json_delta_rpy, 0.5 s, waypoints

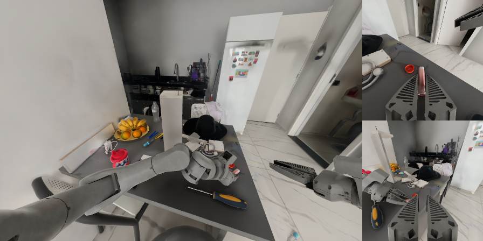R 348 -387 147, 83 39 -40, 43 -90 0, 26. L 398 -255 19, 37 -68 -63, -88 -48 0, 23. Base. Camera 38 26 524, 89 0 -46, 0 -100 0

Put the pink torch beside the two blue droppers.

{"right": {"position": {"x": -0.1, "y": -0.6, "z": -0.3}, "rotation": {"roll": 0.0, "pitch": -0.1, "yaw": 0.7}, "grip": 0.23}, "left": {"position": {"x": 0.3, "y": 1.9, "z": 6.9}, "rotation": {"roll": -0.1, "pitch": -0.1, "yaw": 0.0}, "grip": 0.00}, "base": {"forward": -0.3, "left": 0.2, "turn_left": 0.0}}
